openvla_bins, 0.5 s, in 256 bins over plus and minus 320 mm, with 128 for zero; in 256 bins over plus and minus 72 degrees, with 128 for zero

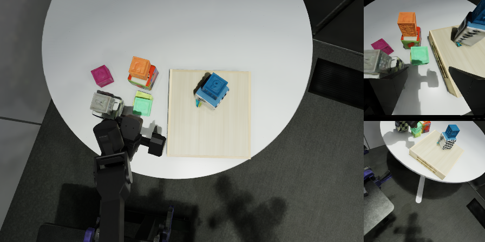R -124 11 802, 22 -52 83, 95 30 -7, 86. Camera 942, 0 -11 -99

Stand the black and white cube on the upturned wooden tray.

83 128 133 125 124 120 255
